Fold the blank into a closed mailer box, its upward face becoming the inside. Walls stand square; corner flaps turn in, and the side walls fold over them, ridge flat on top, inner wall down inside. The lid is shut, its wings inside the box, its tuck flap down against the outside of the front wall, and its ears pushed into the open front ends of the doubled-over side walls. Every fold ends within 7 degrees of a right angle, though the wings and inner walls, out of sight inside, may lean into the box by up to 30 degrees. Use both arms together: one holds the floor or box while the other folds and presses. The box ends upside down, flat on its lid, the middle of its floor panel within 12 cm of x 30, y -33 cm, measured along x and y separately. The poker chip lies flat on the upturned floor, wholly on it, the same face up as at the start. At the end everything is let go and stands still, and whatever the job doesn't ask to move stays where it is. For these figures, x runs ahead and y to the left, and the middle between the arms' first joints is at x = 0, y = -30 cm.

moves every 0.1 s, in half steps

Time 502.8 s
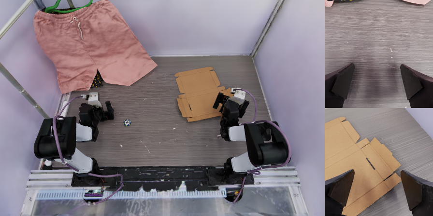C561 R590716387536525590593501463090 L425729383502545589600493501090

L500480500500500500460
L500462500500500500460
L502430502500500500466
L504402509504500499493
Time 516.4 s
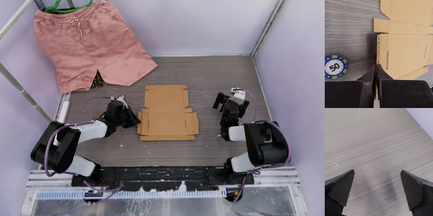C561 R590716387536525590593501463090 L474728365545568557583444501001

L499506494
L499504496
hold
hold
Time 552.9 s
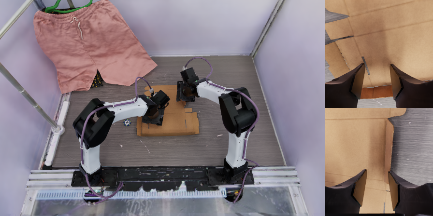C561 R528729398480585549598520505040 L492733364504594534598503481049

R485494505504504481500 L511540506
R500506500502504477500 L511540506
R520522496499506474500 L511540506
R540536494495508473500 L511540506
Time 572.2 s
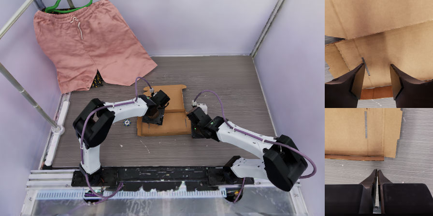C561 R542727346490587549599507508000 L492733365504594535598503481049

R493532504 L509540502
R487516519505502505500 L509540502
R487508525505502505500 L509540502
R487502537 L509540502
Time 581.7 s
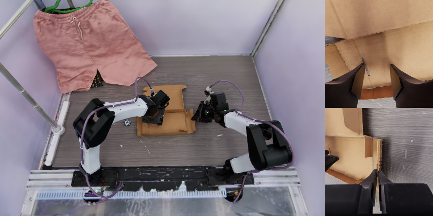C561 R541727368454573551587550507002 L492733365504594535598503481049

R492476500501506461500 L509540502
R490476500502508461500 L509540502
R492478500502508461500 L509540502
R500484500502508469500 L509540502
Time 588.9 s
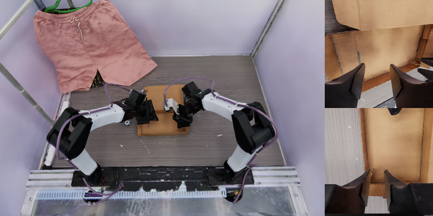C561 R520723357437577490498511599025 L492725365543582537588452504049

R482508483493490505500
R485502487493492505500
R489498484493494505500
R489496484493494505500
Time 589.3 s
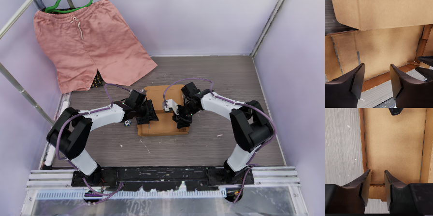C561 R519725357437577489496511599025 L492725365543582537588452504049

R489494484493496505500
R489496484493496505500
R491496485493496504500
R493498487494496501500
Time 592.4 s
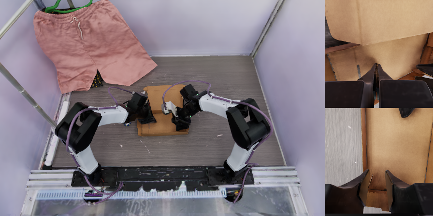C561 R518728356437577486493513599029 L494732368545580539586450504000

R528514517500498480500 L485528485495498505500
R525510524502498479500 L485528485495498505500
R527506525502498481500 L484528483495498505500
R531508520500498482500 L484528483495498505500
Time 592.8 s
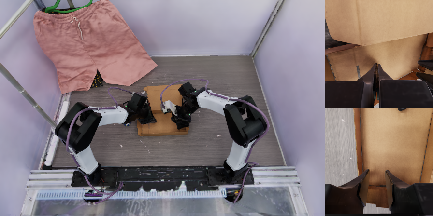C561 R520729359443581486493512599029 L494732368546579540586449503000

R529508515499500484500 L484528483493498507500
R529508511499500484500 L482528483493498507500
R528508509499498486500 L482528483493498507500
R526508507500498488500 L482528481493498507500
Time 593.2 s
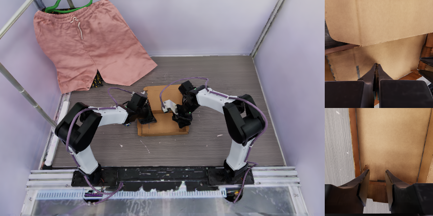C561 R523729360448584485493513599029 L494732368546579540586449503000

R528508507500498488500 L482528481493498507500
R527508505500500488500 L482528481493498507500
R522506506500500490500 L482528481493498507500
R517506505500500492500 L482528481493498507500
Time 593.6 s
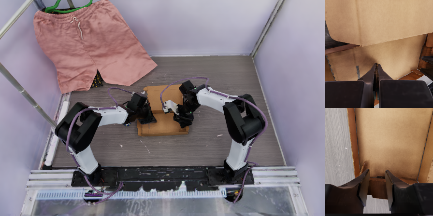C561 R525730360451586485493513599029 L494732368546579540586449503000

R513504506501500494500 L482528481493498507500
R511504506 L482528483493498507500
R511504506 L482528483493498507500
R511504504 L482528481493498507500
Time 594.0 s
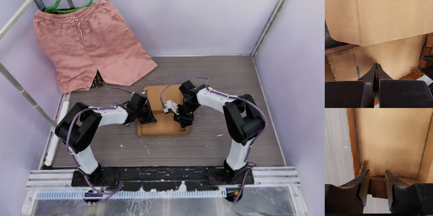C561 R525730361452586485493512599029 L494732368546579540586449503000

R509504504 L482528481493498507500
R507504503 L482528483493498507500
R504502501 L482528483493498507500
L482528481493498507500
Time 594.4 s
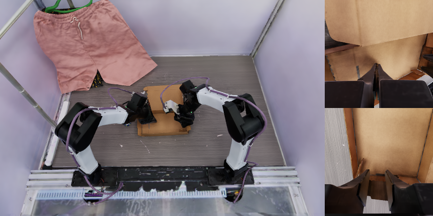C561 R526730361453587485493513599029 L494732368546579540586449503000

L482528481493498507500
L482528481493498507500
L482528481493500507500
L482528481493500507500
R489486496494500509500 L482528481493498507500
R480474492489502516500 L482528481493498507500
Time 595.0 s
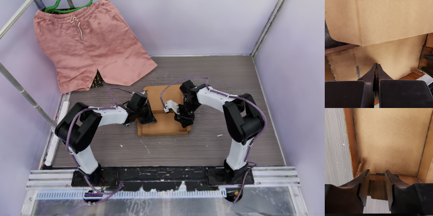C561 R527730361453587485493513599029 L494732368546579540586449503000

R466470480487502527500 L482528481493498507500
R452474465486504533500 L482528483493498507500
R449486457488504533500 L482528481493498507500
R448494453492504532500 L482528481493498507500
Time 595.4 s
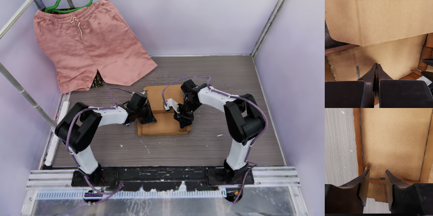C561 R523728359445581482494518598029 L494732368546579540586449503000

R455504466495504525500 L482528481493498507500
R457512478498502521500 L482528481493498507500
R465514489499500516500 L482528481493500507500
R475518489500500510500 L482528481493500507500
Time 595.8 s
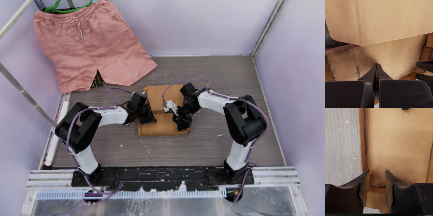C561 R520729357439578483494517598029 L494732368546579540586449503000

R487518484497498507500 L482528481493498507500
R497516482496498501500 L482528481493498507500
R505514483495498497500 L482528483493498507500
R513512483495498495500 L482528481493498507500
R518514486496496491500 L482528481493498507500
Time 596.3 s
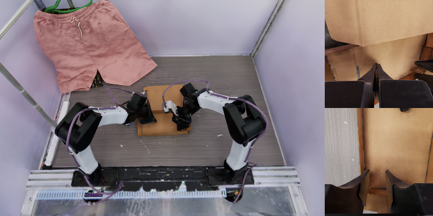C561 R519730358439577483493516598029 L494732368546579540586449503000

R522514488498496488500 L482528481493498507500
R522512488495496487500 L482528481493500507500
R524514489495496483500 L482528481493500507500
R527514493494498481500 L482528481493498507500
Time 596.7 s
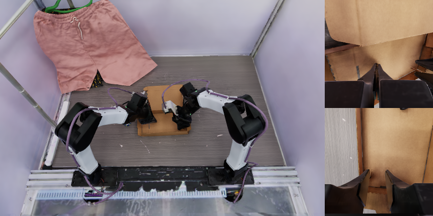C561 R520730358441579483492515599029 L494732368546579540586448503000

R527514493494498481500 L482528481493498507500
R527514493494498481500 L482528481491498508500
R520510496497498486500 L482528481492500510500
R514508499500498490500 L482528481492500510500
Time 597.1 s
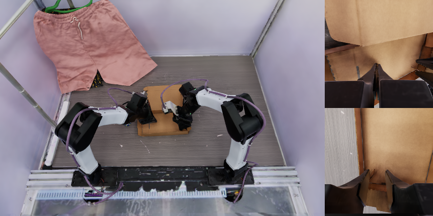C561 R523731358447582481493518598029 L494732368546579541585448503000

R512506498501498494500 L482528481492500510500
R508506498 L482528481492500510500
R506506499 L482528481492500510500
R506504499 L482528481492500510500
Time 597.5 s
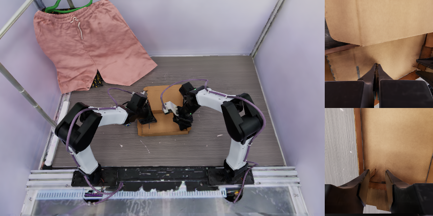C561 R523731358448583481492518598029 L494732368546579541585448503000

R506504499 L482528481492500510500
R504504499 L482528481492500510500
R504504497 L482528481492500510500
R502504498 L482528481492500510500
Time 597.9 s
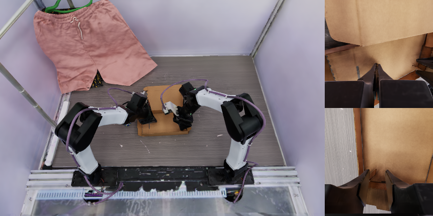C561 R524732358448583481492518598029 L494732368546579541585448503000

L482528481492500510500
L482528481492500510500
L482528481492500510500
L482528481492500510500
L482528481492500510500
L482528481492500510500
L482528481492500510500
R504502499499500496500 L482528481492500510500
R506502501500500492500 L482528481492500510500
R509502502500498488500 L482528481492500510500
R511500504501498485500 L482528481492500510500
R511498506501498484500 L482528481492500510500
R513496506503496483500 L482528481492500510500
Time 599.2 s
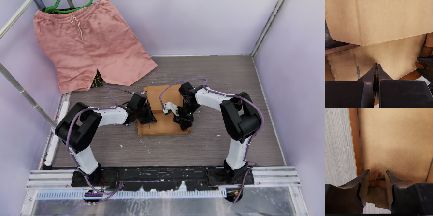C561 R526733359454586480493519598029 L494732368546579541585448503000

R511494504503496483500 L482528481492500510500
R509492502503496485500 L482528481492500510500
R504492501502496489500 L482528481492500510500
R500490502500496492500 L482528481492500510500
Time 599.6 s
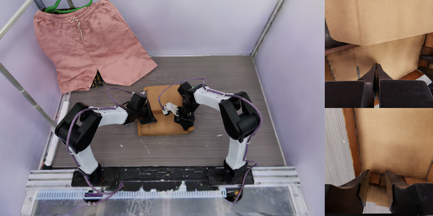C561 R529733359461590481494518598029 L494732368546579541585448503000

R496488501 L482528481492500510500
R494488501 L482528481492500510500
R494488501 L482528481492500510500
R494488501 L482528481492500510500
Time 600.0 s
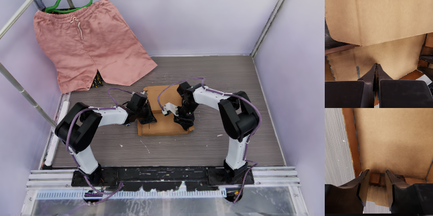C561 R529733359463591480494519598029 L494732368546579541585448503000

R494488501 L482528481492500510500
R494490499 L482528481492500510500
R494492499 L482528481492500510500
R493496497 L482528481492500510500
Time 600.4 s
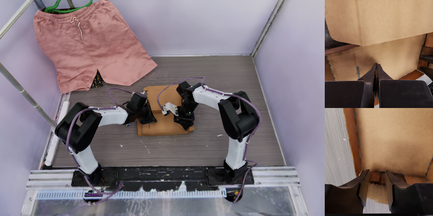C561 R529732359464591480494519598029 L494732368546579541585448503000

R492496500 L482528481492500510500
R492496502 L482528481492500510500
R493496504 L482528481492500510500
R494496503 L482528481492500510500
R494496503 L482528481492500510500
R494498501 L482528481492500510500
R496498501 L482528481492500510500
R496498501 L482528481492500510500
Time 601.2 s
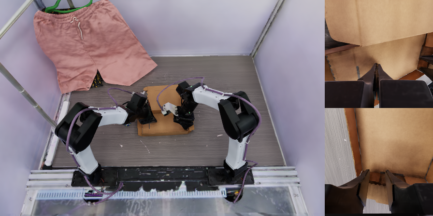C561 R529732359464591480493519598029 L494732368546579541585448503000

R496498501 L482528481492500510500
R496498503 L482528481492500510500
R496498503 L482528481492500510500
L482528481492500510500
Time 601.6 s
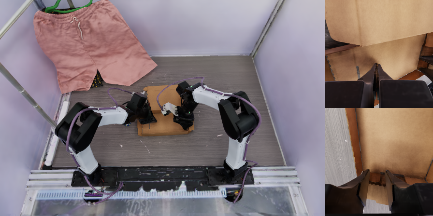C561 R528732359463591479493519598029 L494732368546579541585448503000

L482528481492500510500
R492490502503500506511 L482528481492500510500
R486482501502502508511 L482528481492500510500
R486460501501502516508 L482528481492500510500
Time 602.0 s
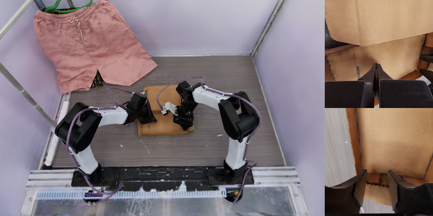C561 R527731359461590480493519598040 L494732368546579541585448503000

R490442502500504520500 L482528481492500510500
R495428505501510524500 L482528481492500510500
R503424506499514525500 L482528481492500510500
R517442505501528516500 L482528481492500510500
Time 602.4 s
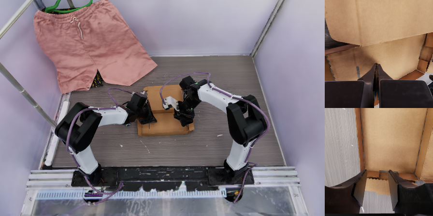C561 R525721361450585485494514599040 L494732368546579541585448503000

R523458504504542509500 L482528481492500510500
R533474504509564504500 L482528481492500510500
R542488506512584500500 L482528481492500510500
R551496519516600497500 L482528481492500510500
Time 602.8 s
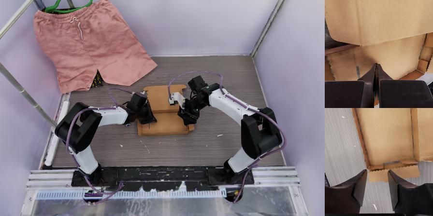C561 R529715360445583503518509598040 L494732368546579541585448503000

R552496537518610497500 L482528481492500510500
R556504544509616502500 L482528481492500510500
R560512547500620510500 L482528481492500510500
R564520546491620518500 L482528481492500510500
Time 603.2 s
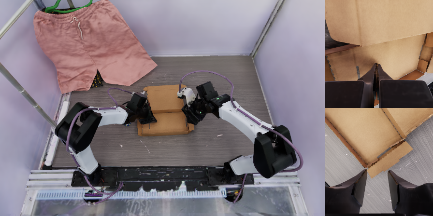C561 R537713362451581532562507578040 L494732368546579541585448503000

R566524544486618523500 L482528481492500510500
R561520541485612525500 L482528481492500510500
R556518538485606527500 L482528481492500510500
R549518531489592525500 L482528481492500510500
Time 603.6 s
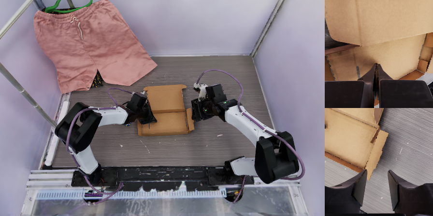C561 R545716366461579547590521539040 L494732368546579541585448503000

R544520526490580522500 L482528481492500510500
R535532522491560526500 L482528481492500510500
R530544519492546534500 L482528481492500510500
R522552516495530536500 L482528481492500510500
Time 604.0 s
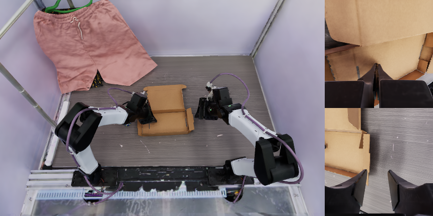C561 R549720367465578552593535511040 L494732368546579541585448503000

R511554512497518537500 L482528481492500510500
R493544514500508529500 L482528481492500510500
R486536513504506520500 L482528481492500510500
R488520513504504511500 L482528481492500510500
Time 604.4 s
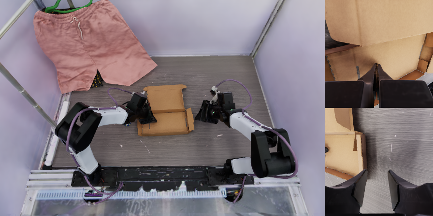C561 R549725367457574552588547507040 L494732368546579541585448503000

R496514511505506505500 L482528481492500510500
R502512508502506502500 L482528481492500510500
R505516503500506500500 L482528481492500510500
R506518501498506500500 L482528481492500510500
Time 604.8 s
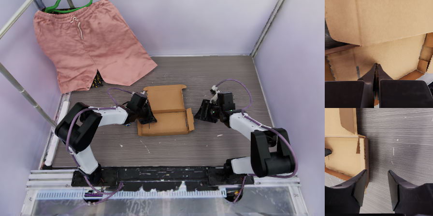C561 R548725368455572554587548508040 L494732368546579541585448503000

R506518499498506500500 L482528481492500510500
R506518499 L482528481492500510500
R504512499 L482528481492500510500
R503504504 L482528481492500510500
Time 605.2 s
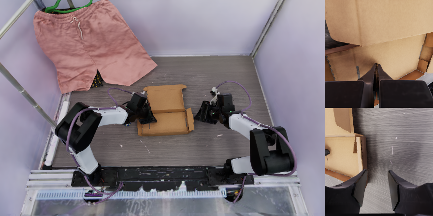C561 R548727368456572553587549506040 L494732368546579541585448503000

R503500506 L482528481492500510500
R505502503 L482528481492500510500
R504502501 L482528481492500510500
L482528481492500510500
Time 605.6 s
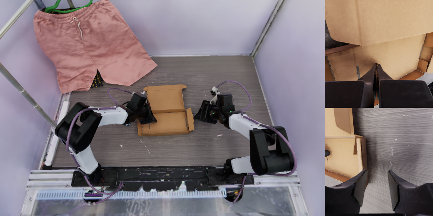C561 R548727368456572554587549506040 L494732368546579541585448503000

L482528481492500510500
L482528481492500510500
L482528481492500510500
L482528481492500510500
R494504499 L482528481492500510500
R486506501498498502500 L482528481492500510500
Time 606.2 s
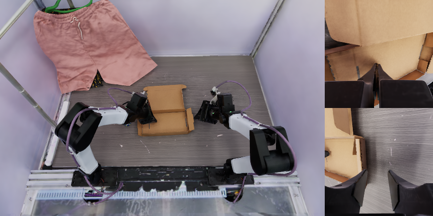C561 R549727368457572554587549505040 L494732368546579541585448503000

R478502500 L482528481492500510500
R471498500 L482528481492500510500
R467486500502498498500 L482528481492500510500
R468482504503500493500 L482528481492500510500
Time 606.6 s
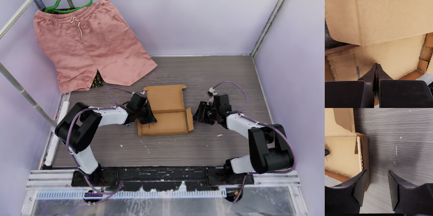C561 R545728367456573552587548506040 L494732368546579541585448503000

R473478507506502487500 L482528481492500510500
R476472511505504483500 L482528481492500510500
R480468514506504480500 L482528481492500510500
R485466515506504480500 L482528481492500510500
